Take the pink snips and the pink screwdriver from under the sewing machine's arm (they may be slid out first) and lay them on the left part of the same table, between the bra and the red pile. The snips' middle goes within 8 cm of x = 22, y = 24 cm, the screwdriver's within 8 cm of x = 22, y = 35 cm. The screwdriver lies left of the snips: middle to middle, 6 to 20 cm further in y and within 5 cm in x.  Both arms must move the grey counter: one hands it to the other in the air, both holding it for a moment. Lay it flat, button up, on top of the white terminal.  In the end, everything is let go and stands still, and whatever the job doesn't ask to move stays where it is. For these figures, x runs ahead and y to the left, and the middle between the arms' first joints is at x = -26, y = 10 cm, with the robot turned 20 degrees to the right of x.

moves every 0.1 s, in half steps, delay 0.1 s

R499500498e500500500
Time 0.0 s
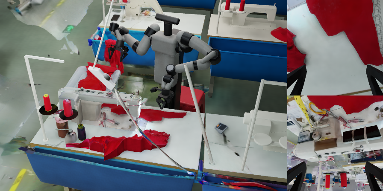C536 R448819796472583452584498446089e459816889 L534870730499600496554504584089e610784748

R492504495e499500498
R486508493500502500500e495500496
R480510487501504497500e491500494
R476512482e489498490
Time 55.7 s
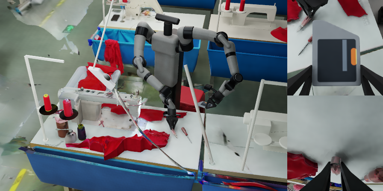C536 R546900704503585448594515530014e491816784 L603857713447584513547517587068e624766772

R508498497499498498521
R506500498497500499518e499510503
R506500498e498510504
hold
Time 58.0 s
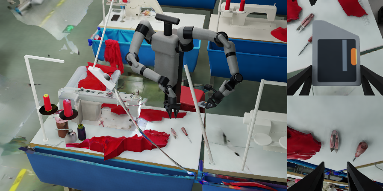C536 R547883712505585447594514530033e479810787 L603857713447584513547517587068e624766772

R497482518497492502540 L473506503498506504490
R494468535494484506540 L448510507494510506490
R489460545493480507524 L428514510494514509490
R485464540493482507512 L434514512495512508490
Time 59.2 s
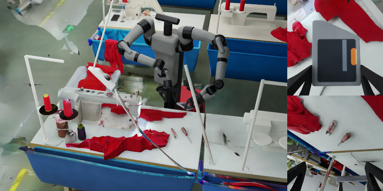C536 R544861733515578439575531558089e463793797 L569863718440578517562533571068e620768765

R497470525494482506500 L438512518496508505490
R499482517498490504500 L463508512498504504490
R500490512498494501500e493500507 L472506511
R501492509498494501500e494504506 L473506513
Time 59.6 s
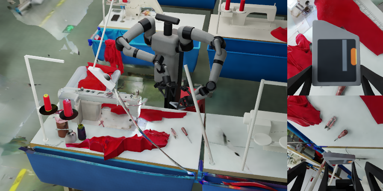C536 R543856737518577438568536564089e461788800 L558865720438576519565536567068e618769763

R503492508498494501500 L470506517500502500490
R504492507 L473502513
R504494507499494498500 L478502507
R503494505 L483502506
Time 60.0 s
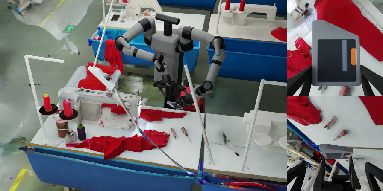C536 R542855739518576438566537565089e460787801 L554866723439577519565536567068e617769762

R502498503 L485502507
R504498502 L485500507
R506498501 L485500507
R506500501 L485502507
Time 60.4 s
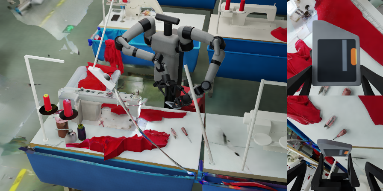C536 R542855739519576438565537566089e459787801 L552866724439577519566536567068e617769762

R506500501 L487502506
R504498502 L492500505
R504498502 L497500502
hold
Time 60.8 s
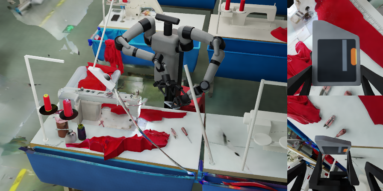C536 R543855739520576438565537566089e459787801 L550867724439577519566536566068e617769762

hold
hold
R503510486
R505522475
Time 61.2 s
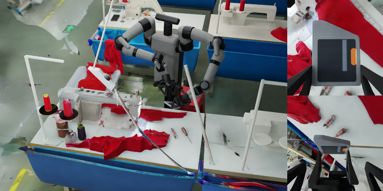C536 R543855739520576438565537567089e460788801 L550867724438576519565536567068e617769762

R507532467
R513532472
R515530479
R513518487
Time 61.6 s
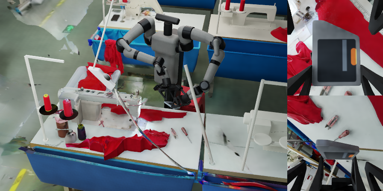C536 R543859733519576438565538566089e462790798 L550867724438576519565536567068e617769762

R511516491
R510516489
R507518488
R507514493
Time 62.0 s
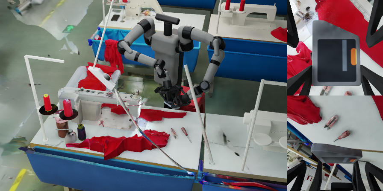C536 R545862730519576438565538566089e464792796 L550867724438576519565536567068e617769762

R508512495
R507512496
R506512494
R506512494
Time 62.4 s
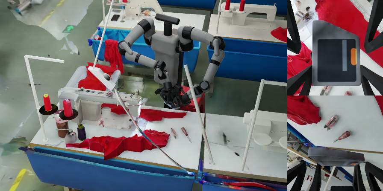C536 R545864729520576438565538566089e465794795 L550867724438576519565536567068e617769762

R504510495
R503506498
R504504500
R503504501502500499460
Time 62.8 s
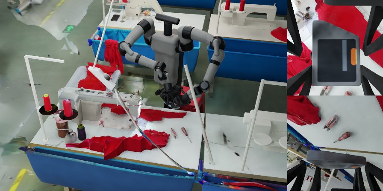C536 R545865728520576438565538566089e466794794 L550867724438576519565536567068e617769762

R503504501502500499460
R503504501502500499460
R499500498500500500460
R499500498500500500460
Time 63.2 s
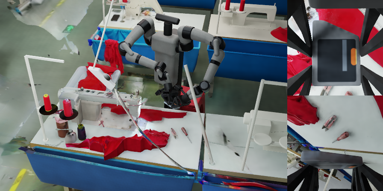C536 R546865728520576439564537567067e466794794 L550867724438576519565536567068e617769762

R499500498500500500460
hold
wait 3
L500500500498500501523
L500500500498500501523
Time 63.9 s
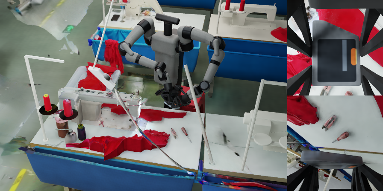C536 R546865728521576439564537567067e466794794 L550867724438576519565536567068e617769762

L500500500500502500521
L499500498500500500505
hold
hold
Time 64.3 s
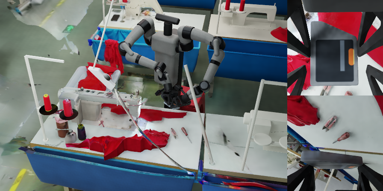C536 R546865728520576439565537567067e466794794 L550867724438577519566536566089e617769762

hold
L509488496
L518476495
L534460490
L550448485
L539460482
R492500505499502498490 L546468482
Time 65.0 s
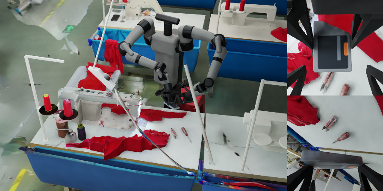C536 R546865728520576439565537567067e466794794 L556860723438576520566536566089e620766766

R486500511499504498490 L557468485
R484498515499506498490 L564464481
R466498529499512498490 L560470478
R453498545500518496490 L546476487
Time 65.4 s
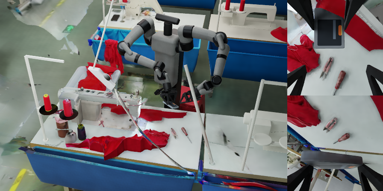C536 R544865730520575437566537565067e464794797 L566854720438576519566536566089e622765770

R458504539500516496490 L531484492
R453504535500516496490 L516492495
R449502542498518494490 L504498500
R440502551498522494490
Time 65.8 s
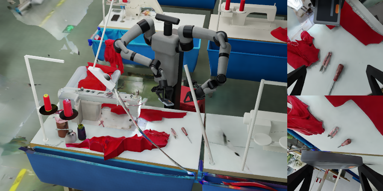C536 R536865738516574435573535558067e456794805 L571851719438576519566537566089e623765772

R456506535501518497490
R458504531501518497490
R453504537498520494490
R441510552500522493490
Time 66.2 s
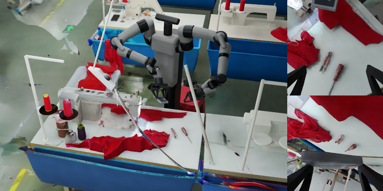C536 R527865746510574433581532549067e450793814 L571851719438576519566537566089e623765772

R452510536501518497490
R456504531498518497490
R453502537497520495490
R439510553500524496490
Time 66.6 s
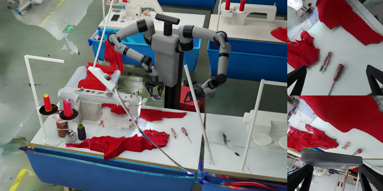C536 R518867754505574433588529539067e446792826 L571851719438576519566537566089e623765772

R452506533499518498490e494466547
R453502527498518497490e499460543
R444500527497520495490
R427502535497524495490
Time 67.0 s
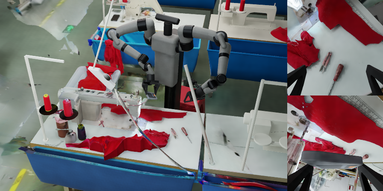C536 R509870762499574432593525527067e444787836 L571851719438576519566537566089e623765772

R453502527499516498490
R453498519498516497490e509460530
R440496515497520495490e513454535
R420500520500524496490
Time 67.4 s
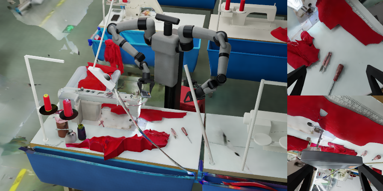C536 R500870768494573432596522515067e445782846 L571851719438576519566537566089e623765772

R439504513499518498490
R445502511498518497490
R436502515498520494490
R418504520501526494490e515476542
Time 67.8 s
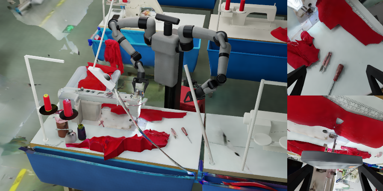C536 R489870770488572432598519503067e446777854 L571851719438576519566537566089e623765772

R440504515501518497490e511480524
R444500510498518497490
R435498511498522494490
R416502518500526496490
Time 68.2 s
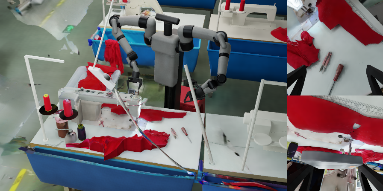C536 R477871773482573434598515490067e448774860 L571851719438576519566537566089e623765772

R439500513498518497490
R444500512498518497490
R435502513498522494490
R418502517498526494490
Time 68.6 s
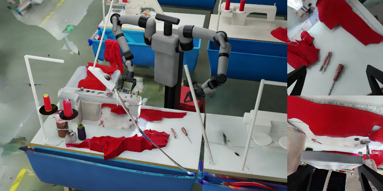C536 R465871776476573437597512477067e450772865 L571851719438576519566537566089e623765772

R442502513500518496490
R448504515500516496490
R438502514498518494490
R418504520500522496490
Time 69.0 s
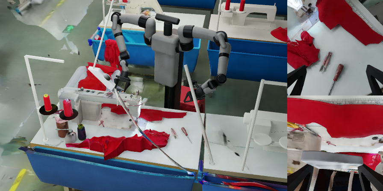C536 R453872778471574439593509465067e452771868 L571851719438576519566537566089e623765772

R443502515501516497490
R449504514498514497490
R438504514497514495490
R419506519500516496490
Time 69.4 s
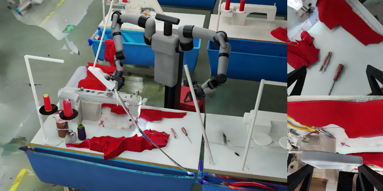C536 R441872780467574442590506456067e452771869 L571851719438576519566537566089e623765772

R441504516502512499490
R449504514501508497490
R440506517500508496490
R420506520499512498490
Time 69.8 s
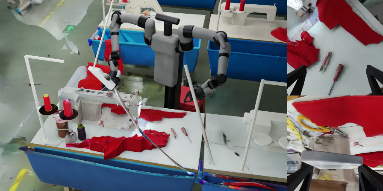C536 R429873783464575444586503450067e452771869 L571851719438576519566537566089e623765772

R447506517502508499490
R452508514501508497490
R438506514501508497490
R419506519501510497490
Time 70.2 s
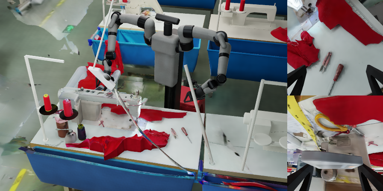C536 R417874786462575446583503445067e451772869 L571851719438576519566537566089e623765772

R453506511501506497490
R459508507501506497490
R446510508500508496490
R424508511499510498490
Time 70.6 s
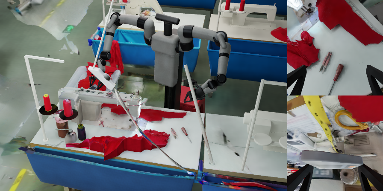C536 R405874789460576448580502441067e450773867 L571851719438576519566537566089e623765772

R448506512499506498490e489516498
R458512505500504496490e487520494
R450518508
R428522518503506498490
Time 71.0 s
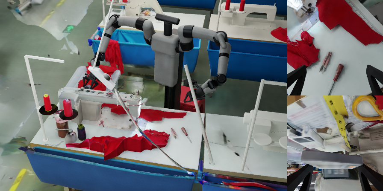C536 R393875789459576448578499438067e447776865 L571851719438576519566537566089e623765772

R450512508
R460512493
R450518492
R432520498
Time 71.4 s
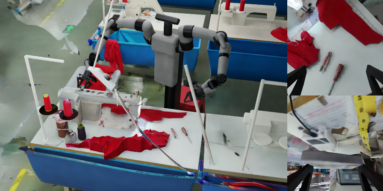C536 R381877791459576450577500436067e445781860 L571851719438576519566537566089e623765772

R455516500
R469518496
R470516493
R470512493
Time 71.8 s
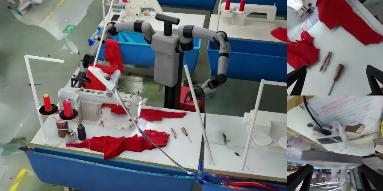C536 R371880791458576450576500435067e442786855 L571851719438576519566537566089e623765772

R476510499
R482510497
R485508495
R488506496e496518500
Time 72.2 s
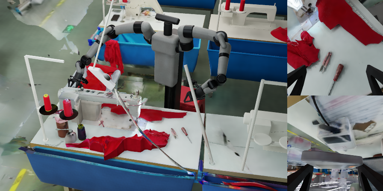C536 R366881791458576451576500435067e441790851 L571851719438576519566537566089e623765772

R491506497e495518503
R494510502
R492512510
R488506503
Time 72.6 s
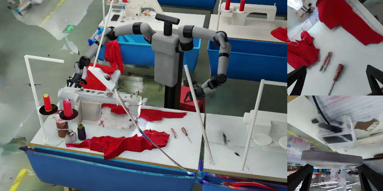C536 R364882791459576450577500436067e440793850 L571851719438576519566537566089e623765772

R492502498
R498502494
hold
hold
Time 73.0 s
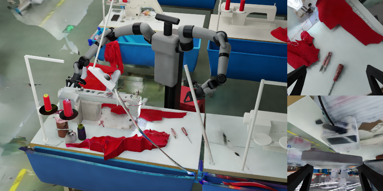C536 R362882791458576450577500436067e440795849 L571851719438576519566537566089e623765772

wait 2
R496506491
R495514482
R493530464
R492544450
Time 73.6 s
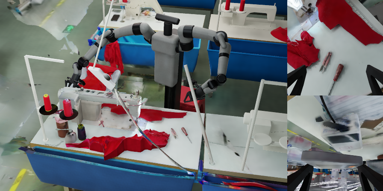C536 R360883789458576451576501435067e440797846 L571851719438576519566537566089e623765772

R496546450
R504542457e505552456
R504534473e504542476
R502530489
